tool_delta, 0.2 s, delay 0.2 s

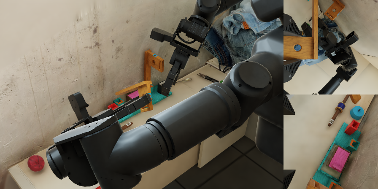R 88 788 1026, -31 94 -15, 29 24 93, 108. L 3 674 847, 74 -1 68, 51 -65 -56, 52. Camera 904, 0 61 79, 100 0 0

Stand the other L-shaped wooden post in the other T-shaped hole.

R500500500500500500499 L533478521507521474480
